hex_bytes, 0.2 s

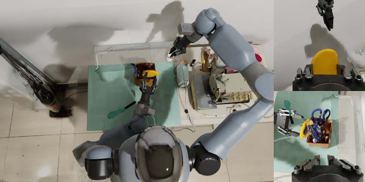R 172 967 502, -37 93 -4, -12 0 99, 18. L 70 1051 426, 24 -6 97, 81 56 -17, 58. Camera 1267, -1 96 29, 100 1 0

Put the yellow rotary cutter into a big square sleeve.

800800800800800800D0B7A183F80E7FC7FC7F9D61
